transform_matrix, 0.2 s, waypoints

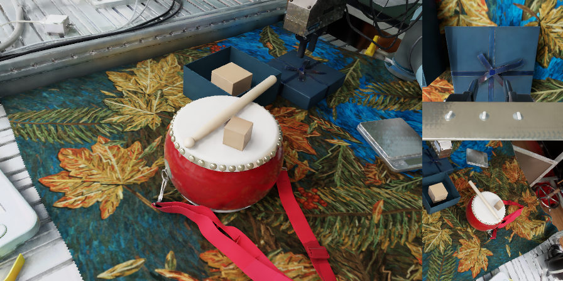R 262 -128 88, 0 0 -100, -99 -17 0, 34. Camera 850 320 445, -45 -59 -67, -82 56 6
matrix: 0.171 -0.985 0.003 0.262 -0.985 -0.171 0.004 -0.128 -0.003 -0.004 -1.000 0.088; gripper: 0.034

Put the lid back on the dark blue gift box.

matrix: 0.167 -0.986 0.003 0.263 -0.986 -0.167 0.004 -0.129 -0.003 -0.003 -1.000 0.068; gripper: 0.030
